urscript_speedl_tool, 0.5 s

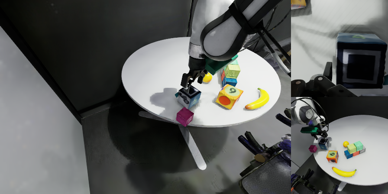R 187 414 449, 2 100 -2, -80 1 -60, 88. Camera 524, -6 71 70, 100 8 0

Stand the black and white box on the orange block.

speedl(in_tool([-0.002, 0.000, 0.028, 0.01, -0.01, -0.02]), a=5)
rq_move(1)
